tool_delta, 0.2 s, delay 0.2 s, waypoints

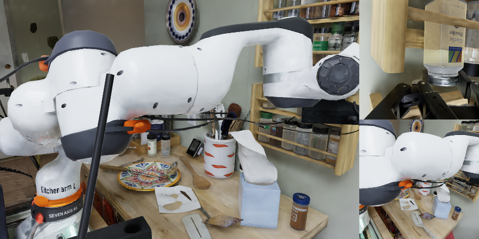R 424 100 750, 45 16 88, -89 7 44, 43. Camera 542, 0 26 96, 100 0 0

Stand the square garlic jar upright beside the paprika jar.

R491506491505480492460
